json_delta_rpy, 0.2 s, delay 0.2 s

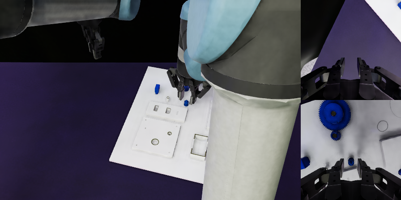R 507 -116 43, 0 0 -100, -52 -85 0, 28. L 620 158 128, 0 0 -100, -87 -49 0, 26. Camera -115 -3 713, 67 0 -74, -1 -100 0

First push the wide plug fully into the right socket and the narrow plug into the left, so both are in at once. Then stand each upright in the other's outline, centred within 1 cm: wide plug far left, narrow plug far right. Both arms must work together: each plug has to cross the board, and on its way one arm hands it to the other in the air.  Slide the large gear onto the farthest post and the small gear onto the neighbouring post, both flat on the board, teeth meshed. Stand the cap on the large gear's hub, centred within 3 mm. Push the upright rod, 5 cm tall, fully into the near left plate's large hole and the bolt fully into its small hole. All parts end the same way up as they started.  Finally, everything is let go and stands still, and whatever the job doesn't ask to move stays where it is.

{"right": {"position": {"x": 0.0, "y": 0.0, "z": -1.3}, "grip": 0.34}}
